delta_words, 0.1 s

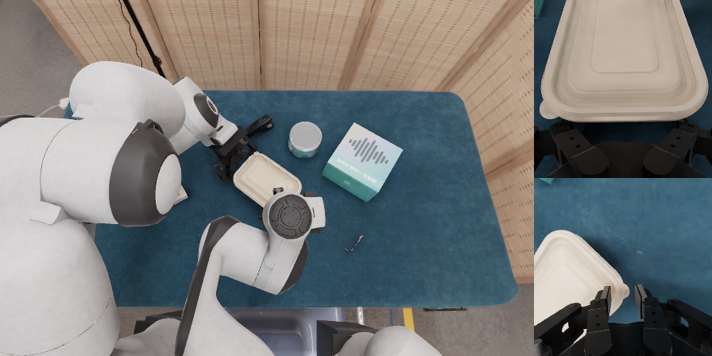R 32 762 202, -2 96 27, 9 27 -96, 28. L -58 831 349, 52 74 -43, -63 0 -78, 82. Camera 844, 0 93 37, 100 0 0

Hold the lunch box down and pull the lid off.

R left 1 down 6 away 2 tipaway 0 L close 12
